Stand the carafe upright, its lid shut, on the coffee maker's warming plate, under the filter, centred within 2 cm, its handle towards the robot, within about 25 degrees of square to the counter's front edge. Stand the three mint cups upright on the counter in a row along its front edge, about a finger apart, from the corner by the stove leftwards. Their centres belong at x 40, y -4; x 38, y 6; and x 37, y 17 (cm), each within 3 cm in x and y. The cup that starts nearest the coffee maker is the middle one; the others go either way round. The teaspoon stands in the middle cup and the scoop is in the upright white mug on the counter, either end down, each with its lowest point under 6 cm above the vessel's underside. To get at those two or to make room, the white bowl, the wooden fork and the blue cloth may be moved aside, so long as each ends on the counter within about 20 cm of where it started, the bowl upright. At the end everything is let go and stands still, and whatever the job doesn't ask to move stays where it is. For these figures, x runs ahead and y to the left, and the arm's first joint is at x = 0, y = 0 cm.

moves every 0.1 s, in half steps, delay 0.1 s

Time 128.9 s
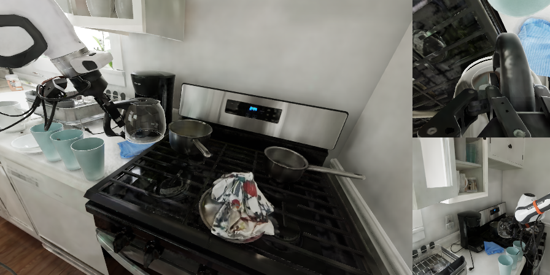C526 R434558383533590528433502574032e332464288

R434498584505468504490
R433504587506466502490
R437506587506468502490
R439512587508468503490
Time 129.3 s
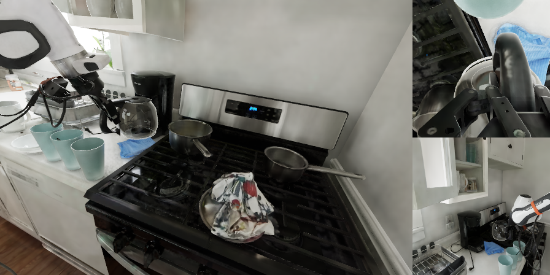C526 R425561392528591531423502564032e335463288

R442512586508468503490
R445512583508468503490
R459504566506474502490
R463500559506478500490
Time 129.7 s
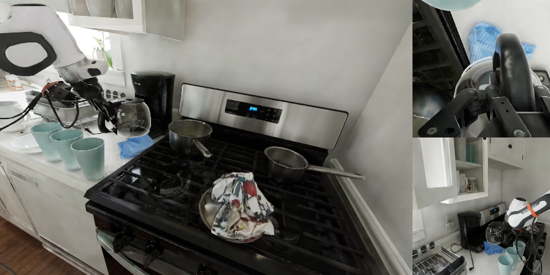C526 R417566402523591534416501554032e341461291

R470496553506480500490
R471492549506482500490
R473492544506482500490
R476488541507484498490
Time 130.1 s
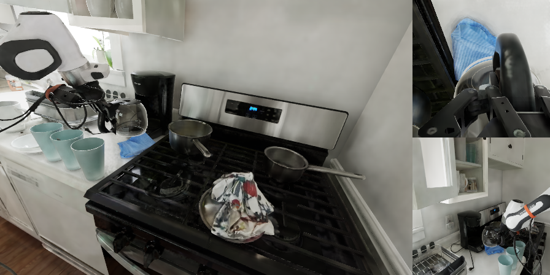C526 R413569407520591536412500547032e345461294

R480488535507486498490
R480486534507488498490
R481486532505488497490
R481486532505488497490
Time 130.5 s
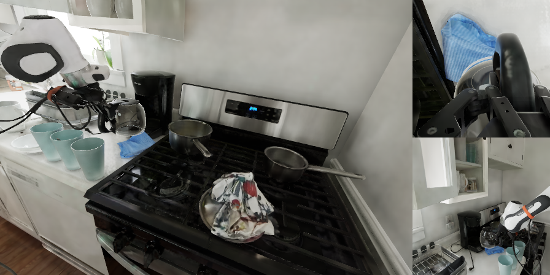C526 R411570411518591538410500544032e348461296

R482484528505488497490
R488482523505490497490
R492480518505492497490
R494480517505492497490
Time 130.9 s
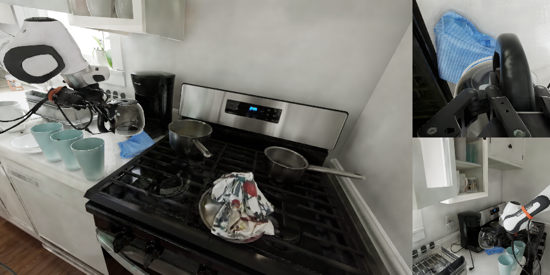C526 R409571412517591538409499542032e349461297

R495478515505492497490
R495478515505494497490
R494480511505496497490
R496486507
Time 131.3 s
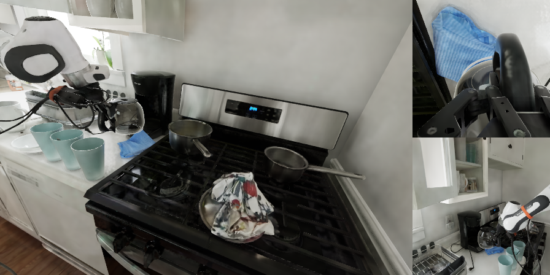C526 R409570414517590539408500539032e349461297

R498492499
R501496496
R502496494
R502498494
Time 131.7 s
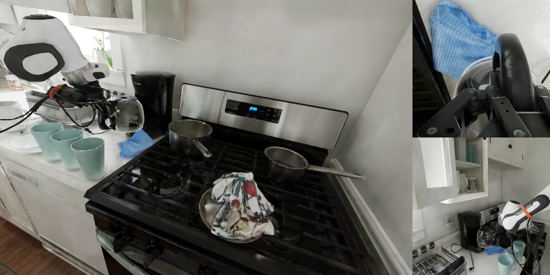C526 R408569415517590541408499539032e349461297

R499498496
R497500495
R497502495
R497502495
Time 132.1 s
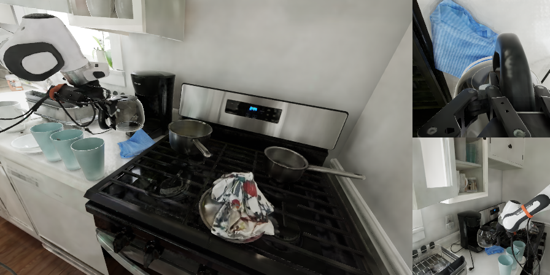C526 R409568415517590541408499539032e349461296

R497504495
R497504495
R497504495
hold
hold
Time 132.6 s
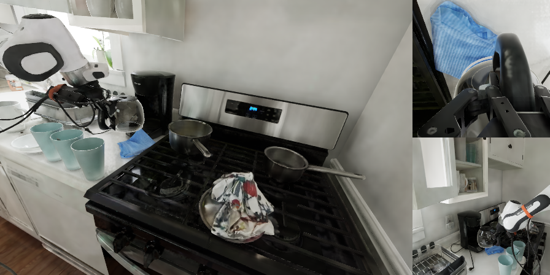C526 R408568414517590541408500539032e349461296

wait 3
R506502519
R513506538
R522508556
R530512573499500502490
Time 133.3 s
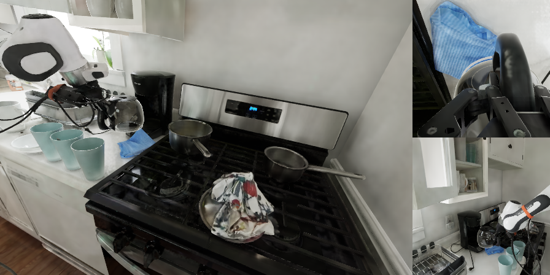C526 R408568415517590541408500538032e349461297

R539514587
R544516595
R547518600
R548518604503502505490
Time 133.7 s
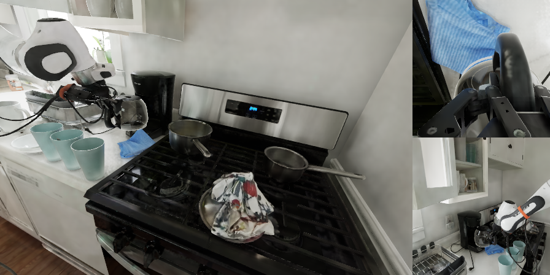C526 R411569423518590539408502538032e357461303

R546518602503502505490
R542518601502502507490
R541518592502502507490
R542516582
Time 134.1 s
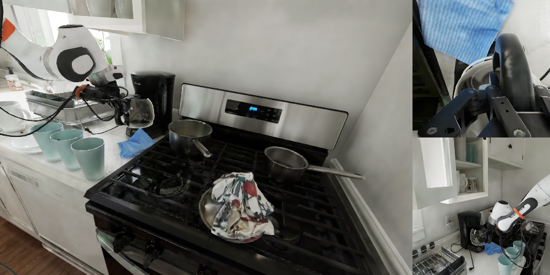C526 R415571435518590540407501538032e369464310

R535516560
R530516554
R526516549
R525514546
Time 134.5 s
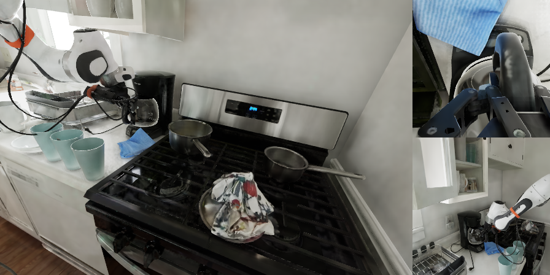C526 R419572442516590541407499538032e377467314

R523512539
R522516535
R522520530
R521522526
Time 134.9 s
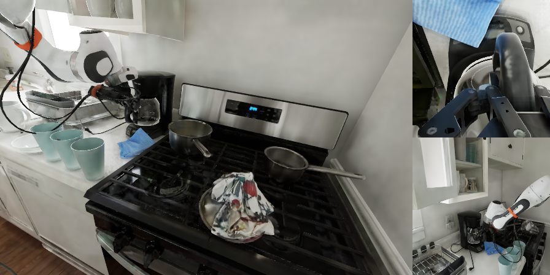C526 R420572446516590542407499538032e380468317

R520526523
R518528521
R516526520
R515522518
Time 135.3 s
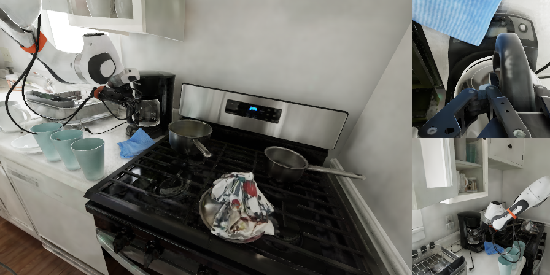C526 R421574448516590541408499538032e382470318

R513518517
R514516515
R512514515
R512514515
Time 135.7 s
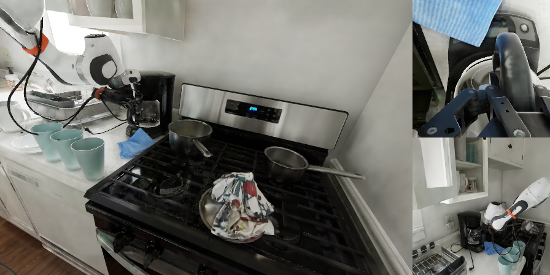C526 R422575448516590541408499538032e383470319

R511512512
R508510509
R504508506
R501508503
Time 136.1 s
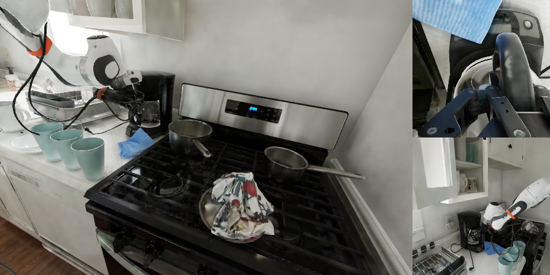C526 R423575450516590540408499539032e384471320

R500508500
R500508500
R500504500
R500500500
R500500500500500500516
R500500500500500500516
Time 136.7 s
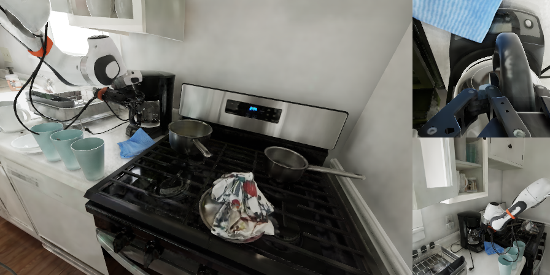C526 R423575450517590540408499539032e384471321

R500500500500500500516
R499502497500500500510
R500506494
R500506494
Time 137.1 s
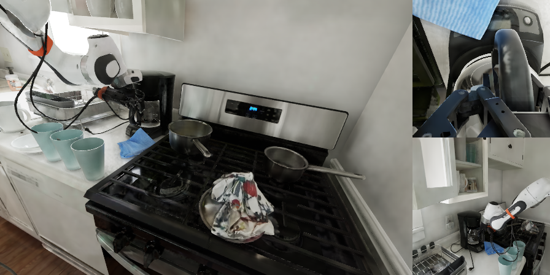C526 R423574451517590541408499539048e384472321

R500506494
R498506493
R496504494
R496502494
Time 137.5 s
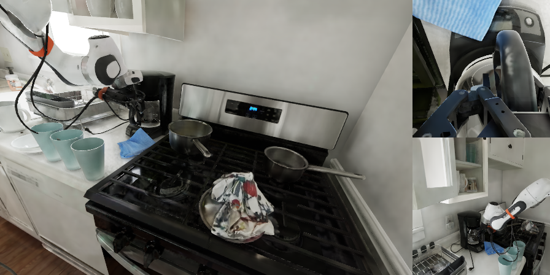C526 R423575450517590540408499539048e384472321

R497500495
R492482485
R488462473
R482446460
R477434444
R470436420
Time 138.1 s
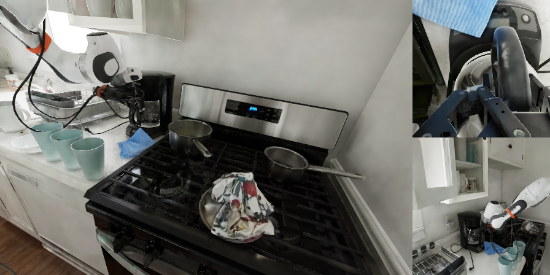C526 R422571450516589542408498540048e382470319

R465446402
R465458396494498498500
R473474411494498498500
R477480418492500497500
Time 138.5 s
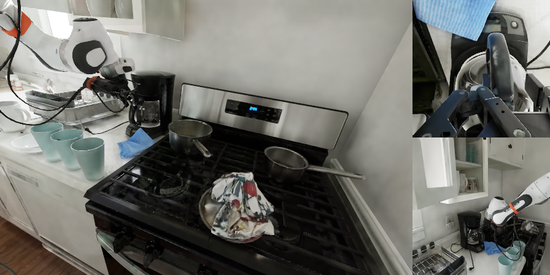C526 R418563442515589543408497539048e373465312

R480484428494500498500
R482486435
R483488442
R486490447
